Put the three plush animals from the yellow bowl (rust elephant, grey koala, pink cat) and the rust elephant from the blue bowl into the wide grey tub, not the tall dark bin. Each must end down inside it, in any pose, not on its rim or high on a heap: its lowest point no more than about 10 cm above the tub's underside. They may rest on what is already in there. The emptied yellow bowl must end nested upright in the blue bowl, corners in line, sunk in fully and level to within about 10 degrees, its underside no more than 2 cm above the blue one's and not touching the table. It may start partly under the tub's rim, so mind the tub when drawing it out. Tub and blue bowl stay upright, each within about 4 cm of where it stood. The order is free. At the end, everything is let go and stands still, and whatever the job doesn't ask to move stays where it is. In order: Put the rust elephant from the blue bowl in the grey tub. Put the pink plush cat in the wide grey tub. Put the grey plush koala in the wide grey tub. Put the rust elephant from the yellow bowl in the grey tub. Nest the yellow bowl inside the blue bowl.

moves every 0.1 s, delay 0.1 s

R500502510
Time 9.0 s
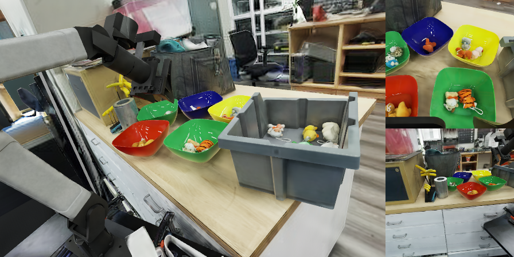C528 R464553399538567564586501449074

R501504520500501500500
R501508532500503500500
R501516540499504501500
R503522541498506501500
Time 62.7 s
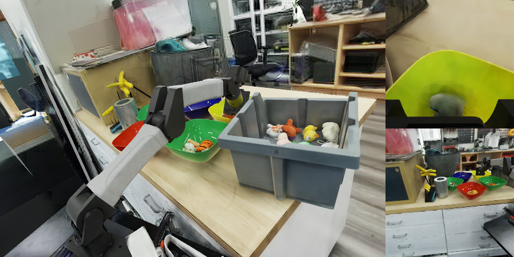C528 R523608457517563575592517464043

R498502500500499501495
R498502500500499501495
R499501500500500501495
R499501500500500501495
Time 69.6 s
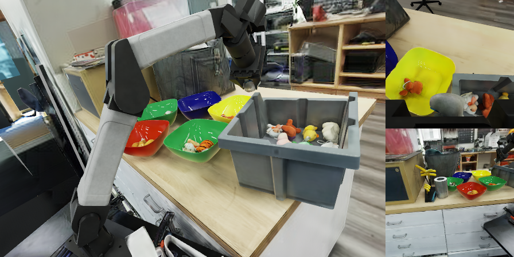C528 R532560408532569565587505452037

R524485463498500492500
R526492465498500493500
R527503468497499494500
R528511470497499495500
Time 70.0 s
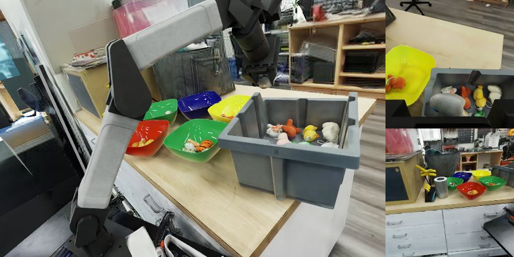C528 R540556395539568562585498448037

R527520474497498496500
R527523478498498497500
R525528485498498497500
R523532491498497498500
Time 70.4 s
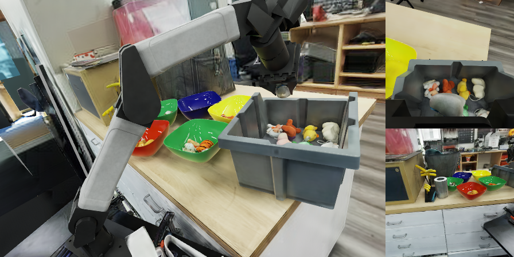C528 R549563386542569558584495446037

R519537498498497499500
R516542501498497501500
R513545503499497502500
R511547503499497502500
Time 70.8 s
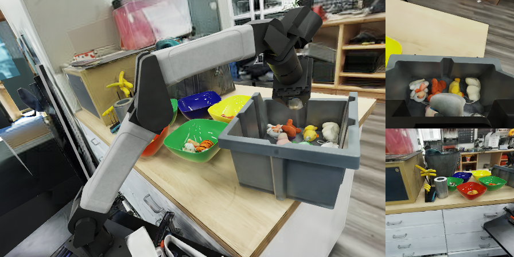C528 R556573386543570558584493446037

R506534501
R503534501499498502500
R504531502
R504532503
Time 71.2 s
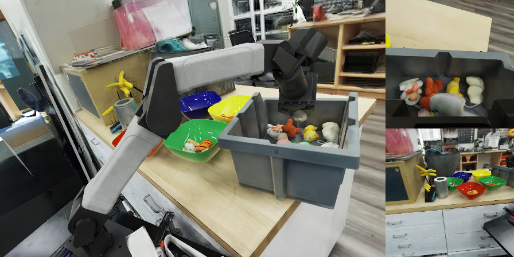C528 R560583387543570558584492447037

R500528501499498503500
R498528501499498503500
R499524501
R500522502
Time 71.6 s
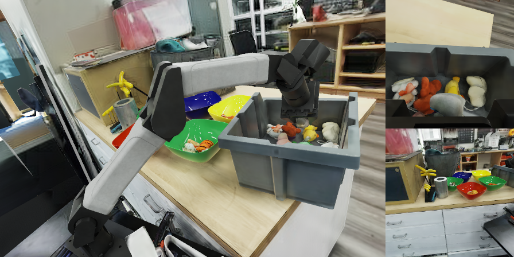C528 R562589388543570558584493447037

R499522502
R498522501499498502500
R498521501
R498520501
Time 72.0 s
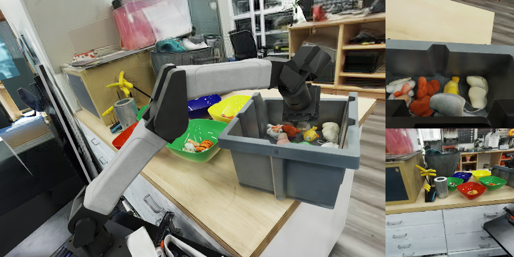C528 R563592388543570558584492447037

R498520501
R497519500499498502524
R496516500499498503524
R496514500499498502514
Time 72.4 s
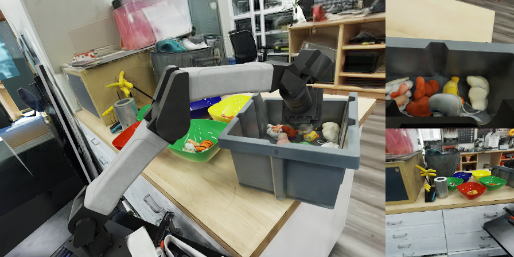C528 R563594388543569558584492447047

R497511500
R497509500
R497508500
R496508500
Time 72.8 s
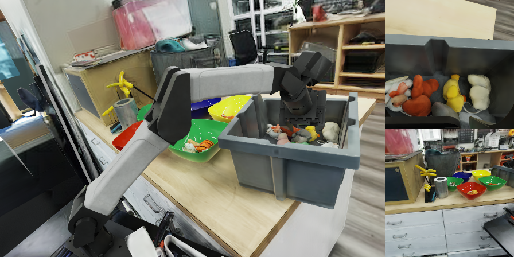C528 R563595388542570557584493447062

R497507500
R498505501
R500500501
hold
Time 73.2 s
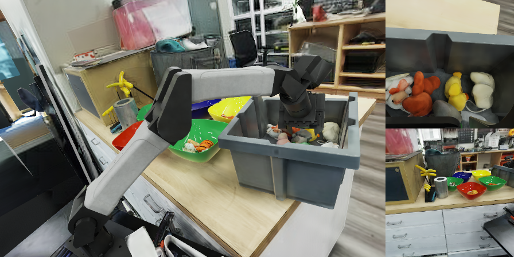C528 R563597388541571557585493448062

hold
R497490499
R495481497
R492468494
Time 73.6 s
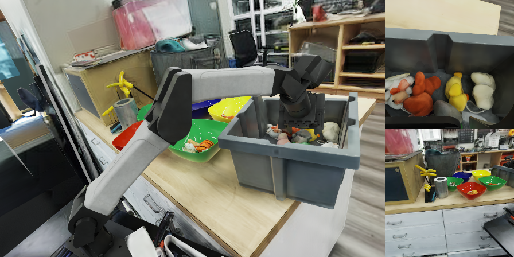C528 R562597388540571558585494448062

R490454492
R492438492502500496500
R495422491503501492500
R503422494504501489500
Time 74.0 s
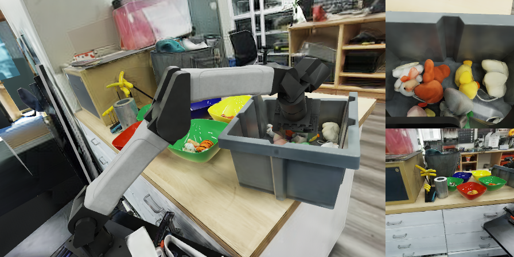C528 R556599386532577556586501449062

R508429496505501487500
R503429495504501489500
R496429492503501491500
R490423492503501491500
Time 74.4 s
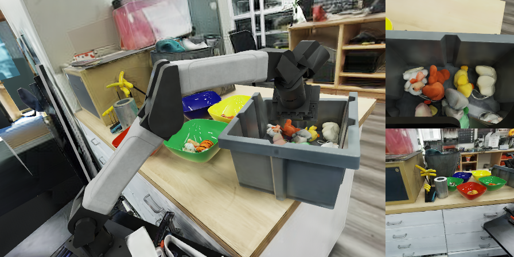C528 R555589385534575556586499449062

R496427494504501489500
R494422495504502489500
R486426499503502491500
R479428502502503493500
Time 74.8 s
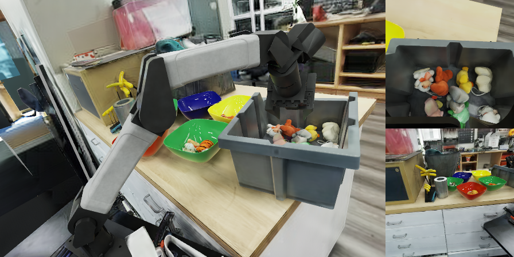C528 R552580384535575557586499449062

R474431509502504494500
R470434515501505495500
R466441523501505495500
R465447526501506496500
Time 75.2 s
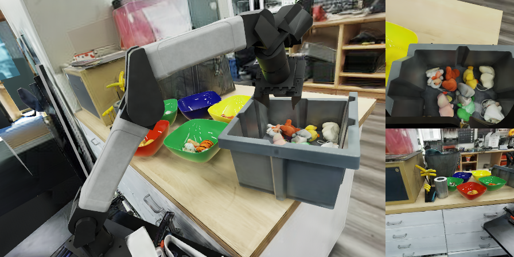C528 R544569386534576556585500448062

R464456525500507497500
R464465522500509499500
R464474521499509501505
R465477521499510501505
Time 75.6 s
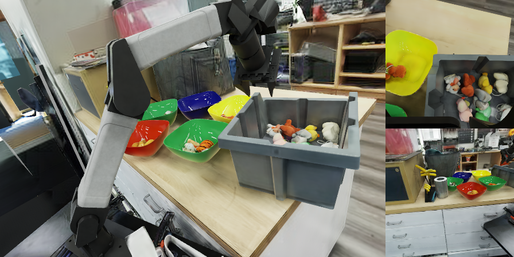C528 R533563397534577555585500447063

R466478522500510500506
R466478523500510500500
R469479524501509499505
R470481524501510499500
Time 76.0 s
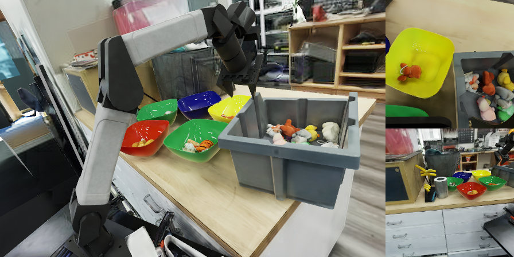C528 R523565406531580551583504444069

R472485524501510499500
R473487524501510499500
R476490524501509499500
R477495524501509500500
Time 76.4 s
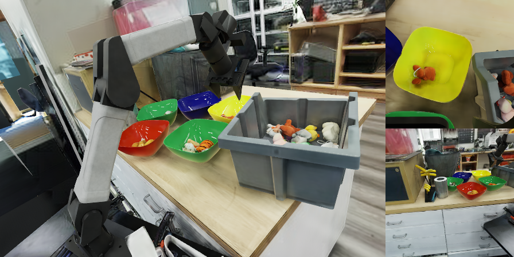C528 R513568416530582548580505441072

R481502524501509500500
R482511525500509501500
R488510515499508501500
R491515514498508502500
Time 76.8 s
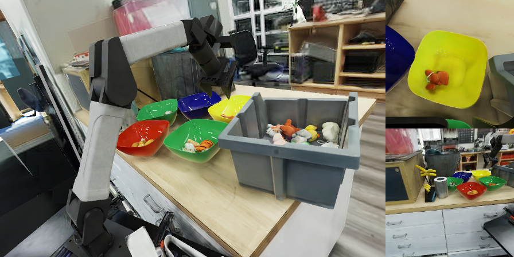C528 R507569424532582548578506438072

R494517513498507502500
R494517515499507501500
R495509512500505500500
R495505510500505500500
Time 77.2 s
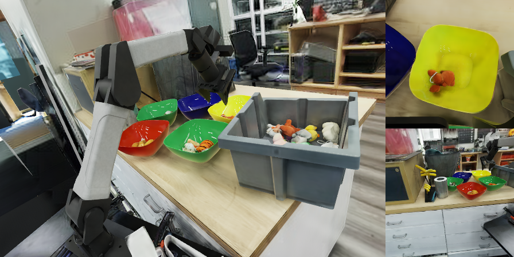C528 R505576429531584545576507435072

R497505508499504500500
R499507508499504500500
R500505509500504499500
R500499510501504498500
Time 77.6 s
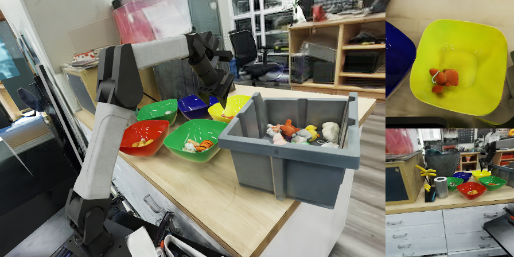C528 R503581431529585543575508434072

R500495511502504497500
R500496511502503498500
R500498510501503498500
R501496508501503498500
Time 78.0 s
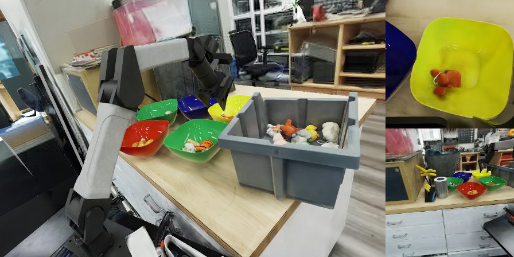C528 R502583433529585543574508433072

R502491507502503497500
R502487507503503497500
R503486507503503496500
R502486506502503497500
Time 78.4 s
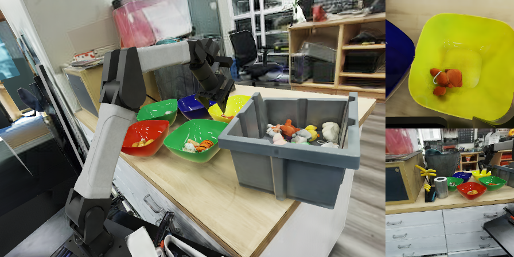C528 R502585433529586542574508433072

R502487505502502497500
R501491503
hold
hold
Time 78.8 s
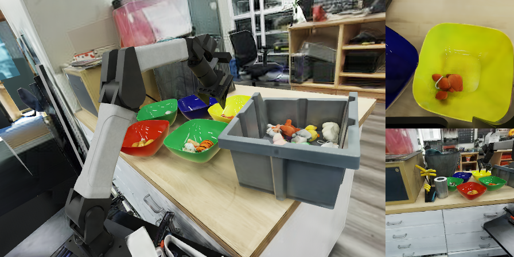C528 R503582435532584544573508432072

hold
hold
R502503503
R504506506500501500500
R508511511500503499500
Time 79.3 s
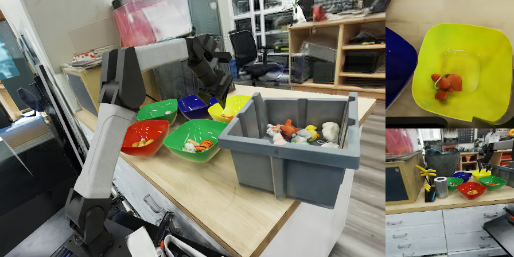C528 R503582435533584543572507431072

R510518514499504499500
R511526516498505499500
R512530517498506498500
R513532516499506498500
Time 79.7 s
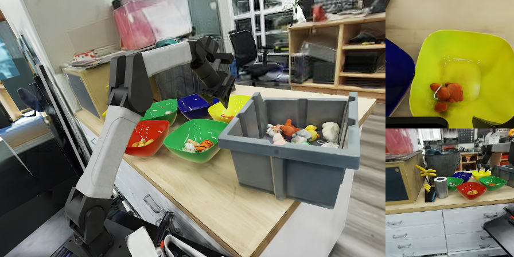C528 R507585440536583543570506429072

R514533516500507497500
R514532514500505497500
R511530511500504498500
R507523508
